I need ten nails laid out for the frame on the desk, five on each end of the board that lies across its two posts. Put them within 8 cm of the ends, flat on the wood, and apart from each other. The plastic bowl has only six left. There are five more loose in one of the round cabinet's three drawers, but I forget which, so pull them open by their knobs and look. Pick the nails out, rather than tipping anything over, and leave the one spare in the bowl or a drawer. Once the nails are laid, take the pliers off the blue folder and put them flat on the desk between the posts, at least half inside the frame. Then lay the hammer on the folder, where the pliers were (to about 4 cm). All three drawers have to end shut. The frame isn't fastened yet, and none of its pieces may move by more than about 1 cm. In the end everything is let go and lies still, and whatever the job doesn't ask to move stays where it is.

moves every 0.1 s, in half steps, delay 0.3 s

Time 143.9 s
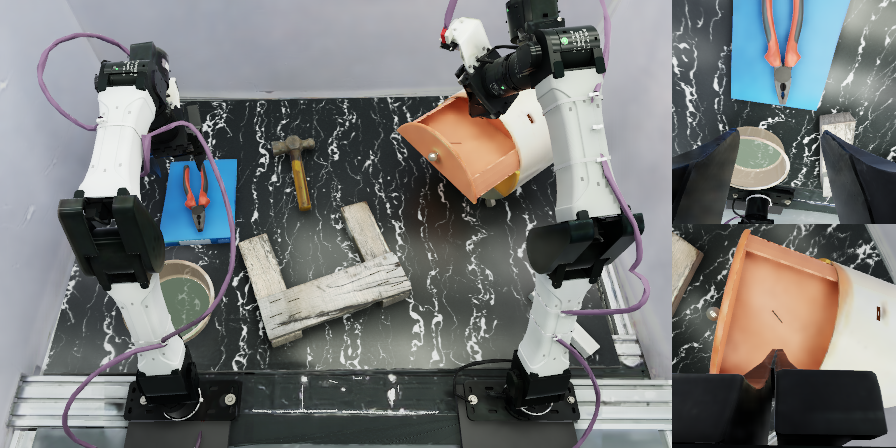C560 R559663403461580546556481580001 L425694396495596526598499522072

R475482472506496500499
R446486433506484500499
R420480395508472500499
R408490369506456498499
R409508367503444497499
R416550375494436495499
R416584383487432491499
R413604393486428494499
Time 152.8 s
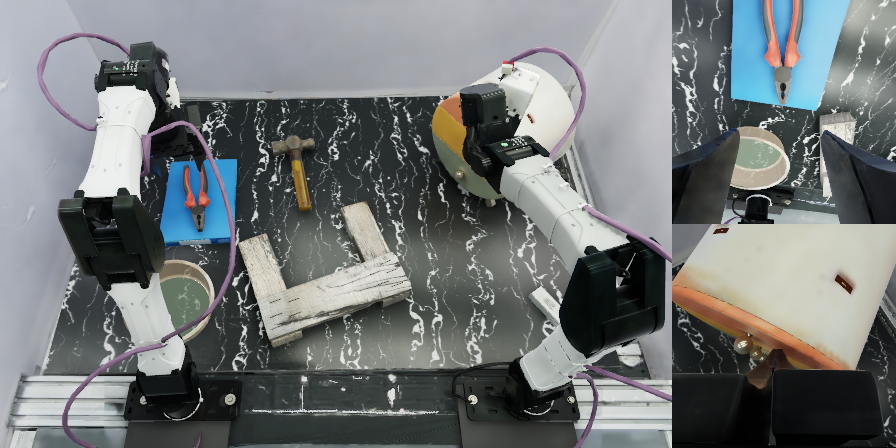C560 R573682408541546579590497456000 L425694396495596526598499522072

R503500497
R503500497
R503500497
hold
hold
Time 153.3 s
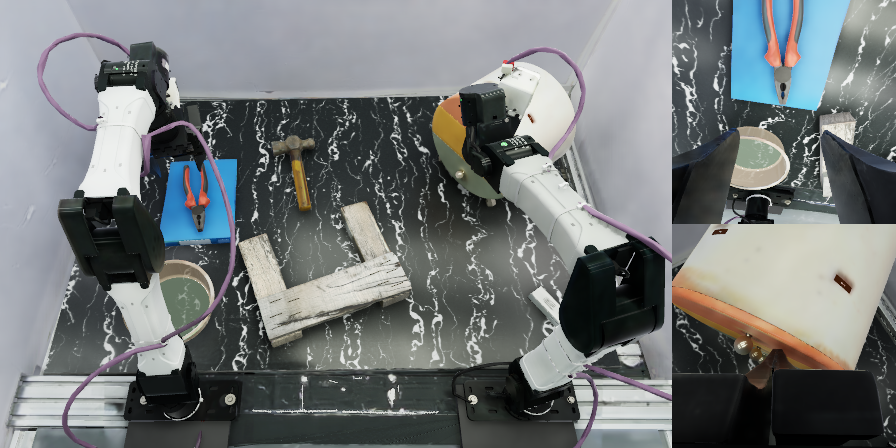C560 R574681408542546579589496455000 L425694396495596526598499522072

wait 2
R491500490 L499514504
R480498481 L500530506
R463496467500498500540 L498564515
R445496458501496502540 L497592524502502499500
R438494454499494504532 L495600533
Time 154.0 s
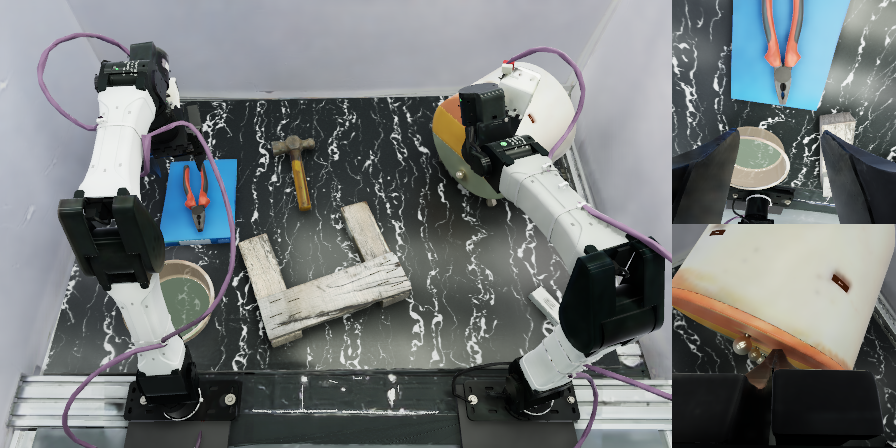C560 R574681407543545578589495454000 L425694396495596526598499522072

R443492451500496506500 L492598542509504501500
R462492457500498506500 L491584547509504501500
R472490465500498506500 L491578545509502501500
R482490474500498506500 L490564536506502500500
R488490481502498506500 L491550526
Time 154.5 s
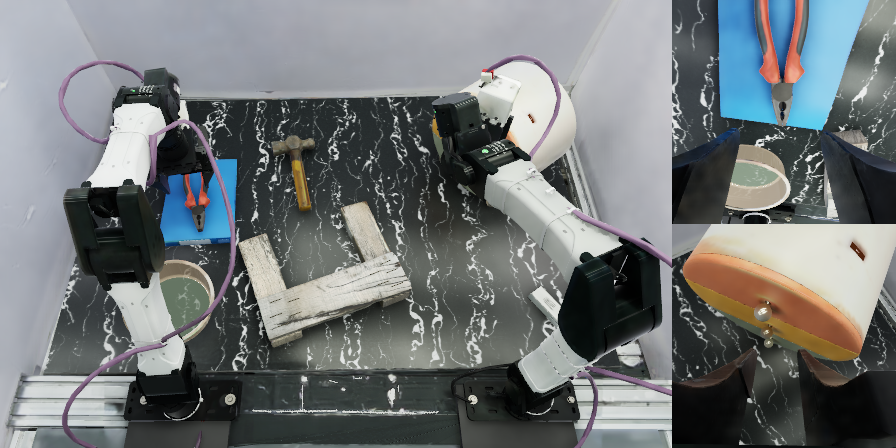C560 R566681402544545578588493454039 L425710397495597524598500522072

R489490485502496508500 L491530519
R488488487502496508500 L491520513
R488490487502494508500 L492518507
R486492490500494506500 L492518502
R489492491500494506500 L494518500
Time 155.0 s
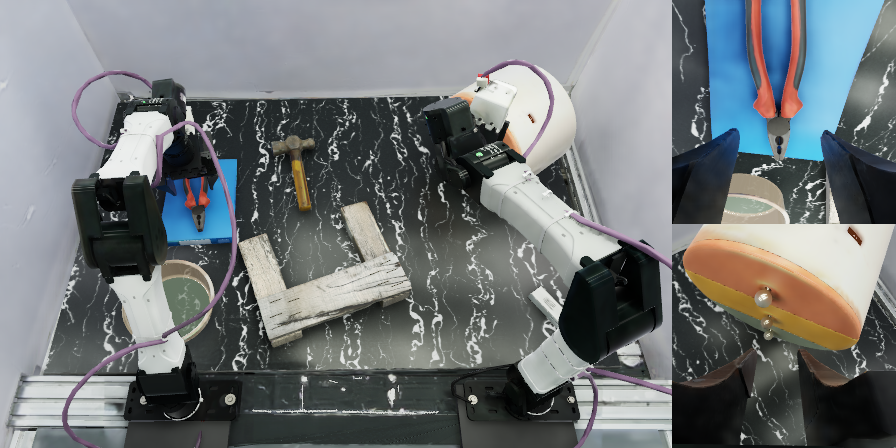C560 R565681400546544577587493452039 L425718402495596527598499521072

R489500493499494504500 L494518500
R491506497497494503500 L496518499
R491510499497494503500 L498512499
R494512500 L499506498
R496510501
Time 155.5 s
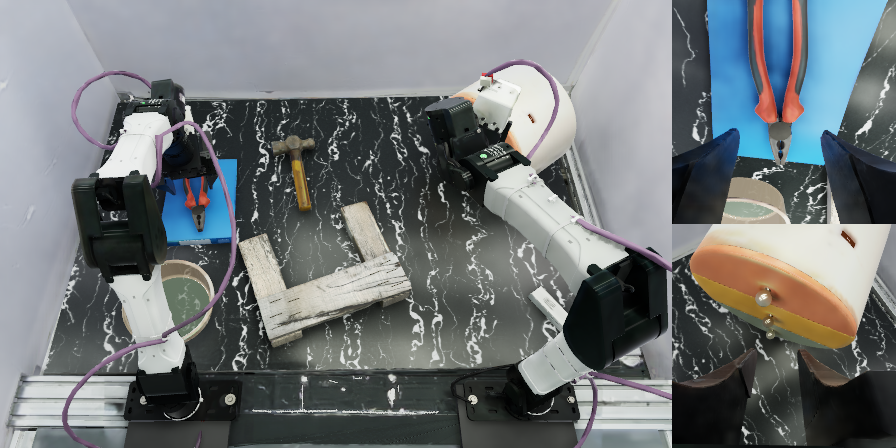C560 R564679398545544578588495452039 L424719403495596528598499521072

R500510500
R502508499 L500496500
R502508499 L500496500
R502506499
hold
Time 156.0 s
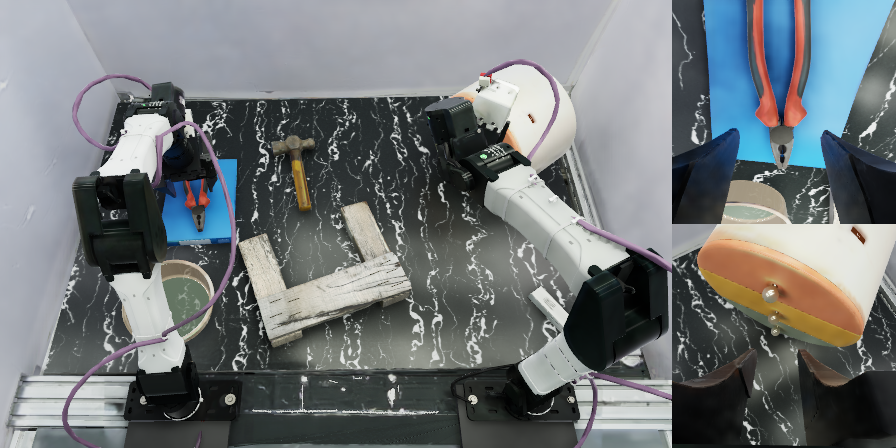C560 R563679398542545579589497455039 L424721403495596527598499520072

L500496500
L500496500
hold
hold
hold
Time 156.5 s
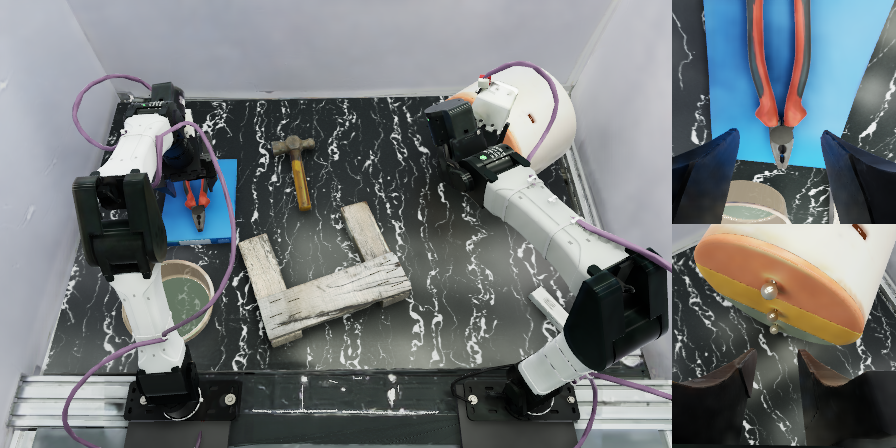C560 R563680398542546579589496455039 L424721403495596527598499520072

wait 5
L499512502
L499528504
L499548509
L497566511
L496570516
L495572516
L496560516
L496548516
L498534513
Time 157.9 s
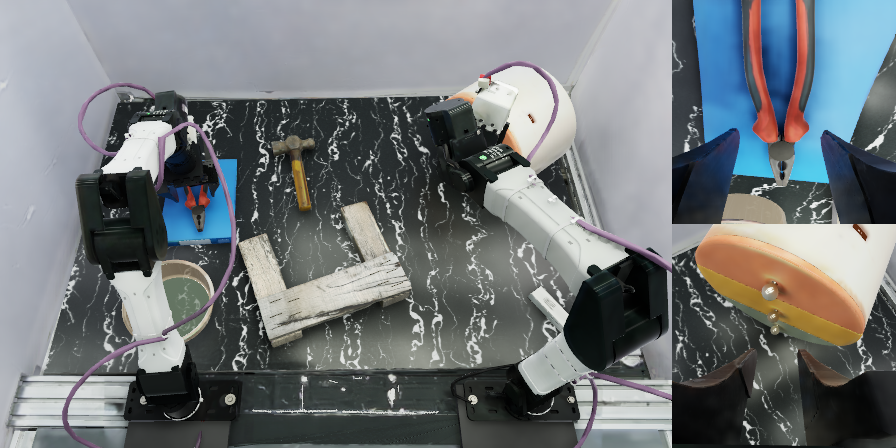C560 R563680398542546579589496455039 L424728403495596527598499521072

L500526508
L501522502
L500522500
L499522498496500501460
L499522498496502501460
